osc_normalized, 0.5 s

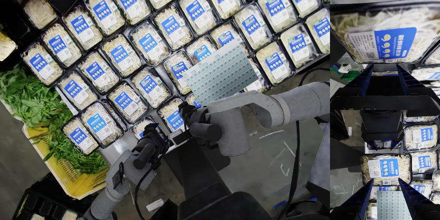R 288 -113 188, -2 33 -95, 100 3 0, 72. L 277 4 73, 1 -29 -96, 100 4 0, 70. Camera 428 -110 828, -10 7 -99, -54 -84 0

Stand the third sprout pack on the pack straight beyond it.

[-0.063, 0.443, -0.016, 0.000, 0.000, 0.000, -0.39, -0.050, 0.275, 0.062, 0.005, 0.001, 0.004, -0.34]
